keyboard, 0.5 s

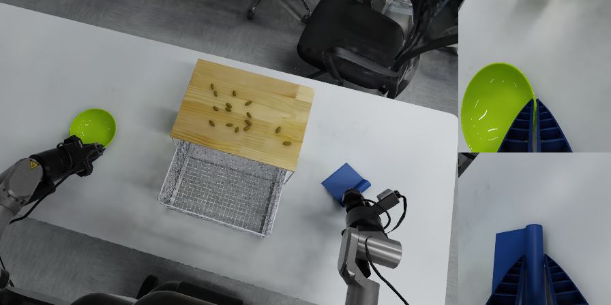R 396 1035 190, 26 76 59, 57 37 -73, 27. L -412 1013 330, 40 76 51, 38 37 -85, 4. Camera 1054, 0 95 30, 100 0 0

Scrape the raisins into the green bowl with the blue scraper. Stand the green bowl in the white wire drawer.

R> r41 s1 x27 L> r42 x4
